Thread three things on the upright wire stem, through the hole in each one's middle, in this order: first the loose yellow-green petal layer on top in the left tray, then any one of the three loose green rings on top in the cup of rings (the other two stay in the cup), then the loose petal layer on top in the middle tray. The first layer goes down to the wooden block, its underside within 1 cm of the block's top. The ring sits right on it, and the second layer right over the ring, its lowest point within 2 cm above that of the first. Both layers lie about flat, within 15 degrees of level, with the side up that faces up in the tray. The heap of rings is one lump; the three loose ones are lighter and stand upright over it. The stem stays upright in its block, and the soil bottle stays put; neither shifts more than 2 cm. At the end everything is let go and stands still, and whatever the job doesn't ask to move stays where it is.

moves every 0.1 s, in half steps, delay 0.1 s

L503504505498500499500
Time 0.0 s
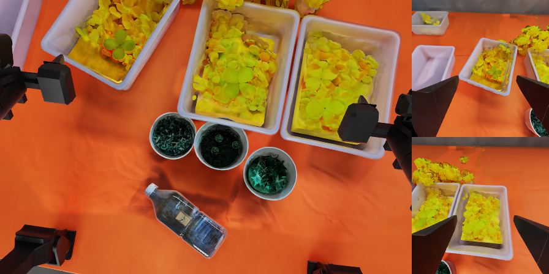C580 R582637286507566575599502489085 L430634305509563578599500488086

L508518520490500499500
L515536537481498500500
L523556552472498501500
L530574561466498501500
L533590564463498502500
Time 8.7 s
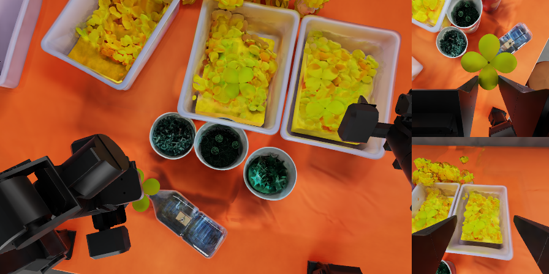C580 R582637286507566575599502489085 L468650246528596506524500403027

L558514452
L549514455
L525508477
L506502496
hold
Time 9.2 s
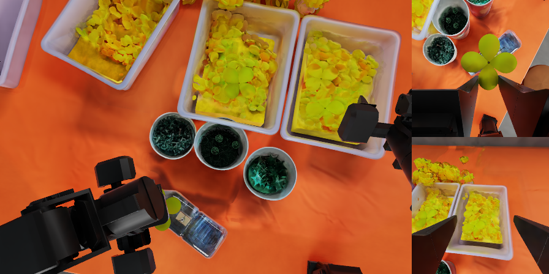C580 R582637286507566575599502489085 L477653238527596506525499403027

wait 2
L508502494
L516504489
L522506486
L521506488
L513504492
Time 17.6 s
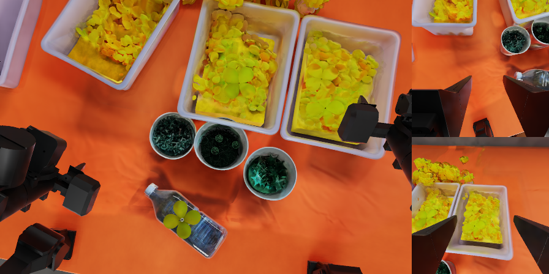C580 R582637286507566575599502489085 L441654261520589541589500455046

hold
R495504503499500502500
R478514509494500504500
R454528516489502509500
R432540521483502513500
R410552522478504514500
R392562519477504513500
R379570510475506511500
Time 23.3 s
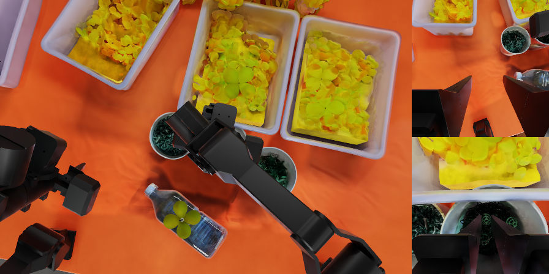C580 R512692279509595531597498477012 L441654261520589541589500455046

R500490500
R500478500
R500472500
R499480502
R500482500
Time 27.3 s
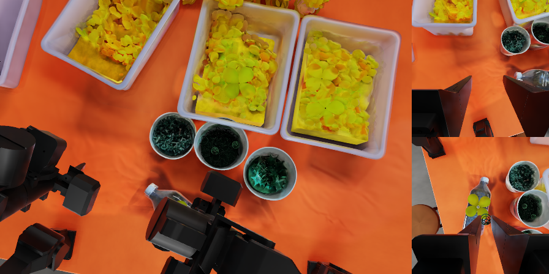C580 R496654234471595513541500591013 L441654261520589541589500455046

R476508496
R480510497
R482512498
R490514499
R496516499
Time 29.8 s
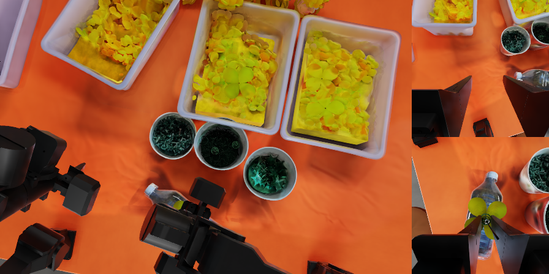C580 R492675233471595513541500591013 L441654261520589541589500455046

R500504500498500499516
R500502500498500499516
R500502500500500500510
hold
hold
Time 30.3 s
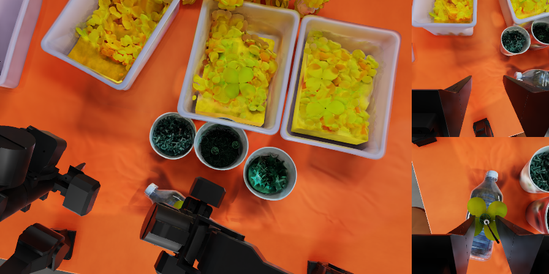C580 R492676233472595513541500591027 L441654261520589541589500455046

hold
hold
hold
R499492502500500500540
R499486502500500500540
R500478500500500500540
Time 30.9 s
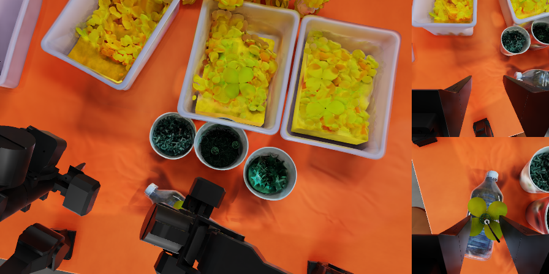C580 R492675233471595513542500591052 L441654261520589541589500455046

R501474498500500500523
R500482500500500500510
R500494500
hold
hold
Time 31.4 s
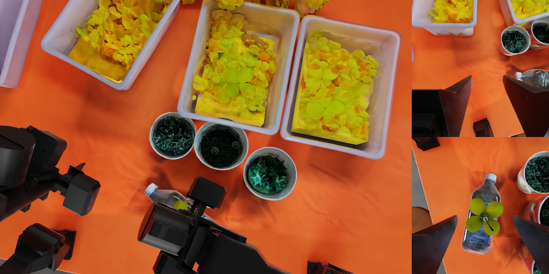C580 R492671233471595513542500591084 L441654261520589541589500455046

R500488500
R503454499
R510414495
R520394492
R525400487
R520434490
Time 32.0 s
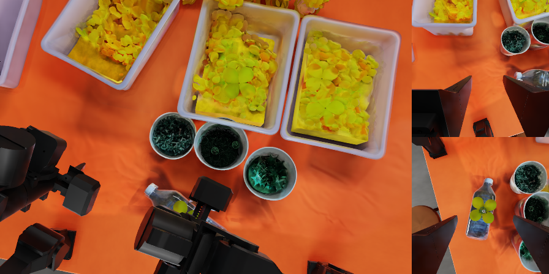C580 R494654232472595513542500591084 L441654261520589541589500455046

R510472495
R503496499
hold
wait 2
R498502512500504500500
R495508545500518500500
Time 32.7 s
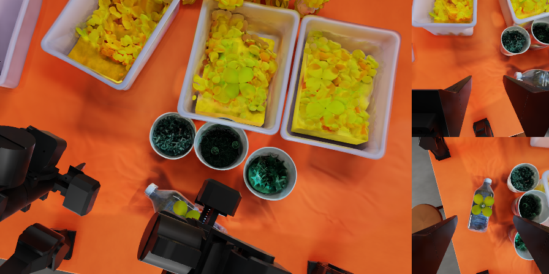C580 R496649231472595513542500591084 L441654261520589541589500455046

R493518590500534500500
R500528633500550500500
R513538667500562500500
R535546689500570500500
R560554698500572500500
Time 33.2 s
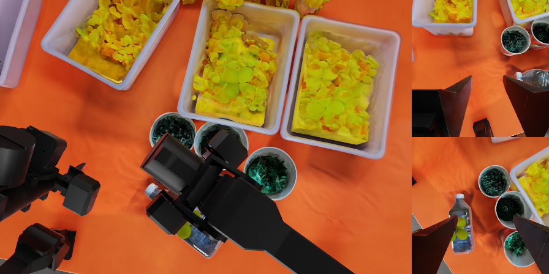C580 R497655260479595522573500568084 L441654261520589541589500455046

R584558689500570500500
R599558670502566501500
R600554641502558501500
R584542607502544501500
R555526563500526500500
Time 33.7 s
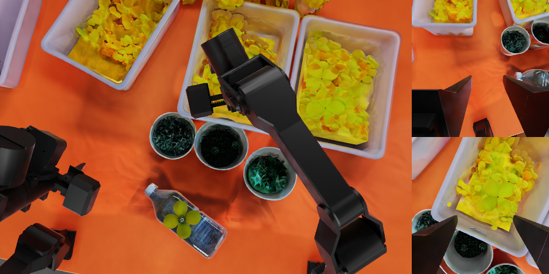C580 R519670302495595530598500519084 L441654261520589541589500455046

R523510525500510500500
R503500505
hold
hold
hold
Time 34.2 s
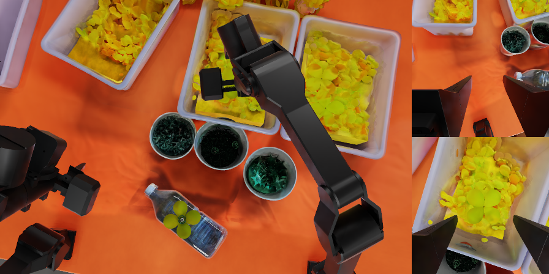C580 R524673307497595531599500511084 L441654261520589541589500455046

hold
R502508501
R500518500
R500524500
R500524500
R501522498
R503524499
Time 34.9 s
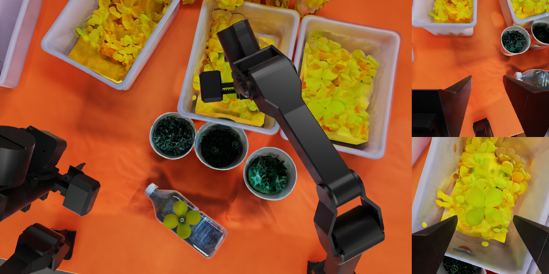C580 R524677307497595531599500511084 L441654261520589541589500455046

R500524500
R500522500
R500522500
R500522500
R500520500
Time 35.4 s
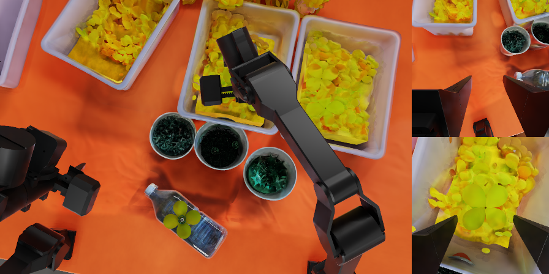C580 R524683307497595531599500511084 L441654261520589541589500455046

R501518498
R501514498
R500510500
R502506501
R502506501
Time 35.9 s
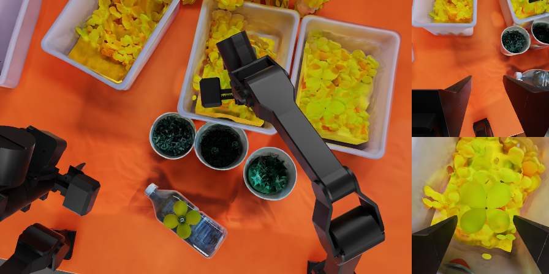C580 R524686307497595531599500511084 L441654261520589541589500455046

R501504498500500500495
R501502498500500500495
R500502500500500500495
R500500500500500500495
R500498500500500500495
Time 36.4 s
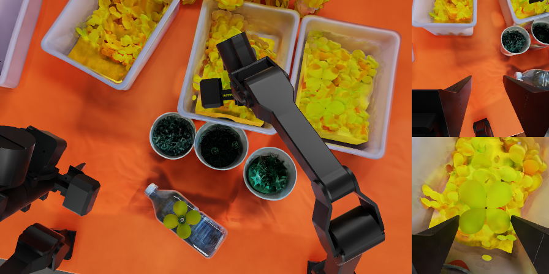C580 R524687307497595531599500511076 L441654261520589541589500455046

R500500500500500500495
R500500500500500500495
R501502498500500500495
R500500500500500500495
R500496500500500500507
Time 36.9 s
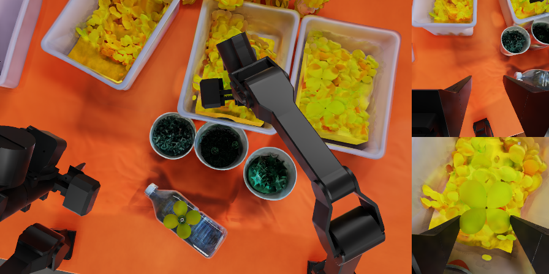C580 R524687307497595531599500511071 L441654261520589541589500455046

R499488502
R500482500
R500474500
R500468500
R500470500
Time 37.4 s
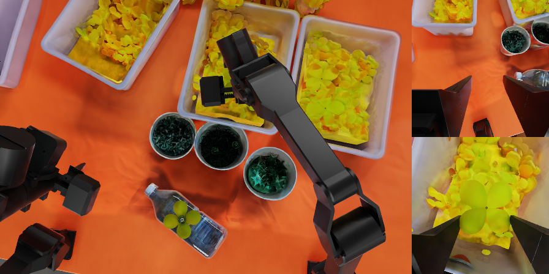C580 R524682307497595531599500511071 L441654261520589541589500455046

R499470502
R499470502
R500482500
hold
hold
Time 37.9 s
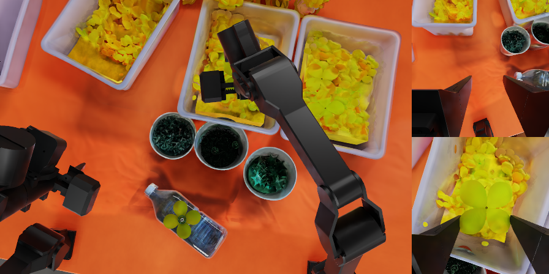C580 R524676307497595531599500511071 L441654261520589541589500455046

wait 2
R492498491498494499500
R471488467498478499500
R443472432498456499500
R421458397498434499500
R417450371496420499500
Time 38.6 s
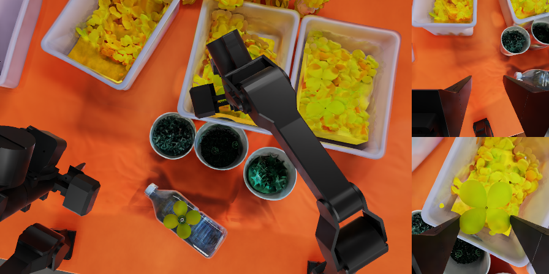C580 R514671295489595528593500537071 L441654261520589541589500455046

R422448349498412499500
R432450338500408500500
R447454337501410503500
R465460347501416503500
R481468367501428503500
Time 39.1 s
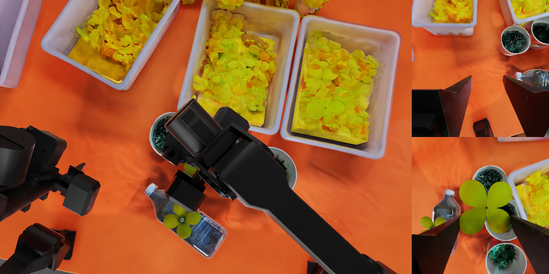C580 R498659257472595511541501591071 L441654261520589541589500455046

R492476398503444503500
R499486441501466503500
R500496475499486502500
R500500494
hold
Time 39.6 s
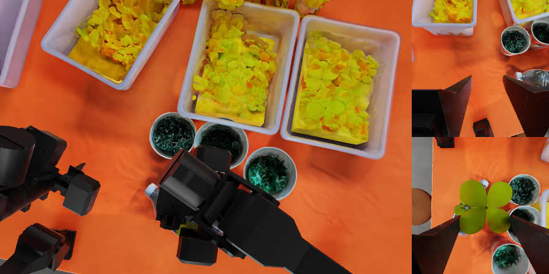C580 R497655243468595503515502599071 L441654261520589541589500455046

hold
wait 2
R499502491
R498504480
R498502476
R497502478
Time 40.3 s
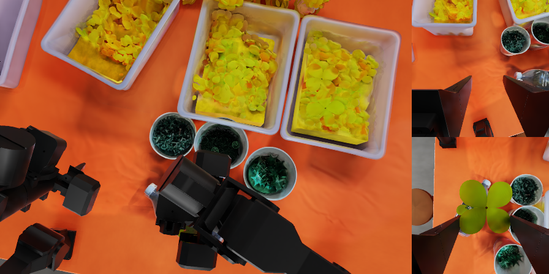C580 R497656240468595503515502599071 L441654261520589541589500455046

R498502487
R500502487
R498502487
R497504484
R497500491
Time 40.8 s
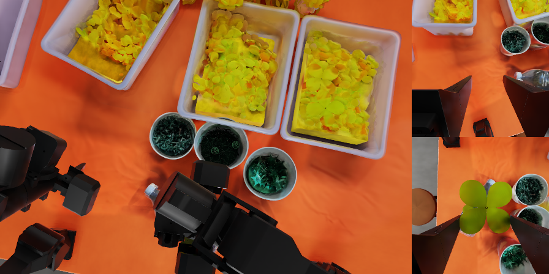C580 R496656236468595503515502599071 L441654261520589541589500455046

R499502491
R499502489
R499504489
R499502491
R498502493
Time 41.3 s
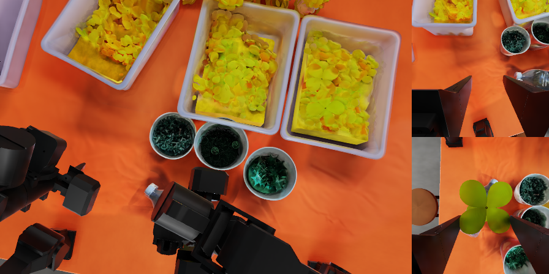C580 R496657234467595503515502599071 L441654261520589541589500455046

R499504496
R499508497
R499508497
R499508496
R499508496
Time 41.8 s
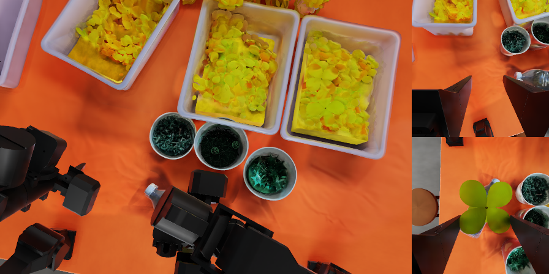C580 R496658233467595503515502599071 L441654261520589541589500455046

R499508497
R500508500
R500506500
R500504500
R500506500
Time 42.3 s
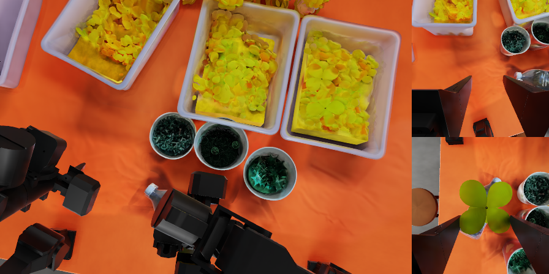C580 R495660232467595503515502599071 L441654261520589541589500455046

R500504500
hold
hold
hold
R501510498
R501522498
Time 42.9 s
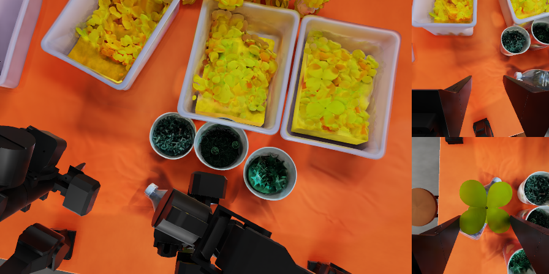C580 R495661233467594503515502599071 L441654261520589541589500455046

R501528498
R501526498
R503526499
R501526498
R500516500
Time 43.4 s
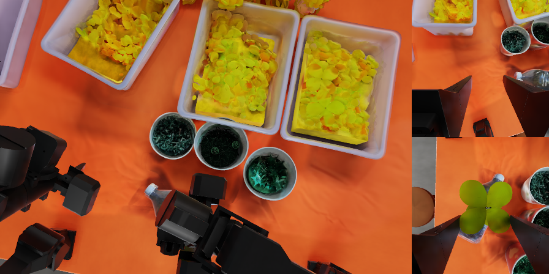C580 R496667232467594503515502599071 L441654261520589541589500455046

R500516500
R501516498
R501518498
R500512500
R500510500
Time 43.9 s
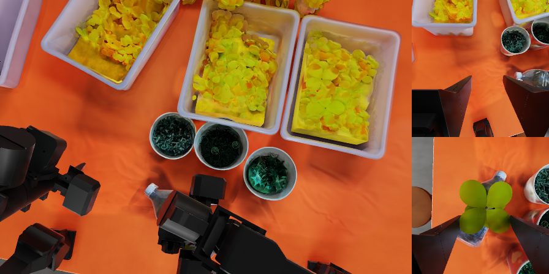C580 R496671232467594503515502599071 L441654261520589541589500455046

R500510500
R501512498
R500510500
R502508501
R502506501501500498515
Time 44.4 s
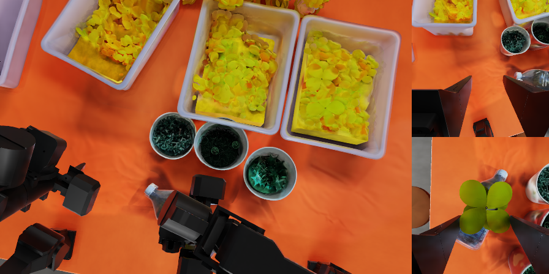C580 R496673232467594503515502599071 L441654261520589541589500455046

R502504501501500498515
R500500500500500500510
hold
hold
hold
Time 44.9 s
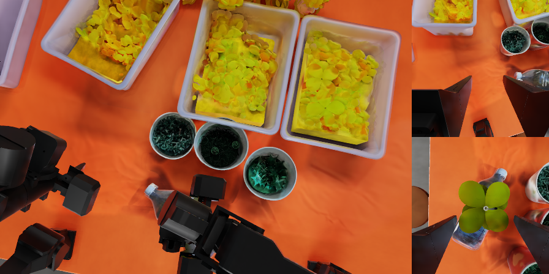C580 R496674232468595504515501599086 L441654261520589541589500455046

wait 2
R500494500
R500486500
R498478499
R498474499
R500484500
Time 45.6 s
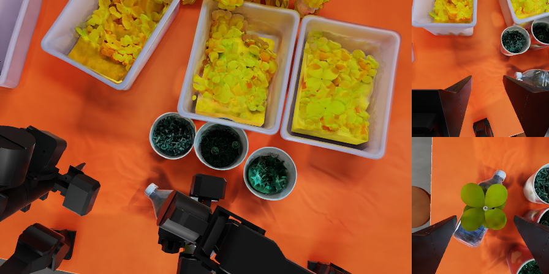C580 R496671232468595504515501599086 L441654261520589541589500455046

R500494500
hold
hold
R504490499
R517462499
R533432496
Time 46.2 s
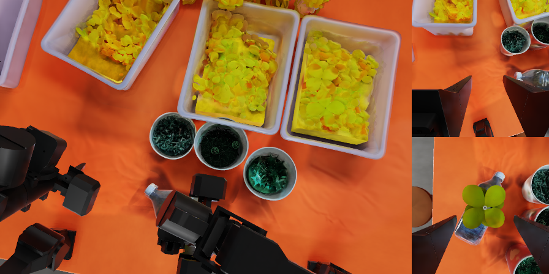C580 R497668232468595504515501599086 L441654261520589541589500455046

R546418494
R547424491
R534448494
R514478496
R503496499
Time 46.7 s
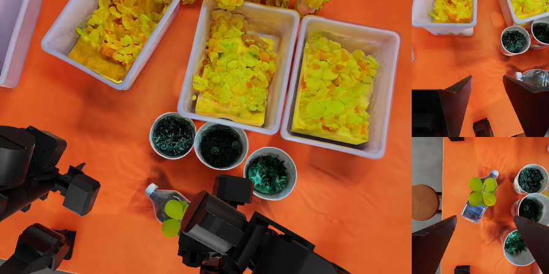C580 R506652231468595504515501599086 L441654261520589541589500455046

hold
hold
hold
hold
hold
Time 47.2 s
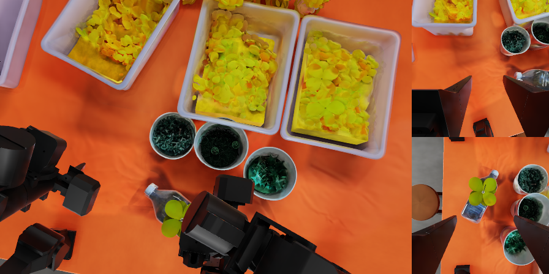C580 R506652231468595504515501599086 L441654261520589541589500455046

hold
hold
hold
hold
hold
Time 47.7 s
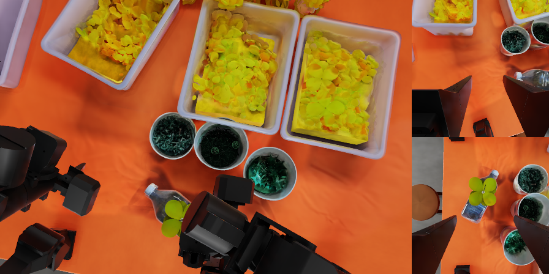C580 R506652231468595504515501599086 L441654261520589541589500455046

hold
hold
hold
hold
hold
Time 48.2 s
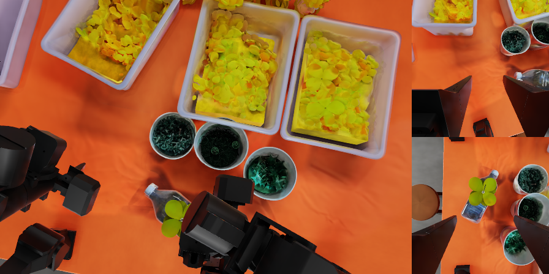C580 R506652231468595504515501599086 L441654261520589541589500455046

done
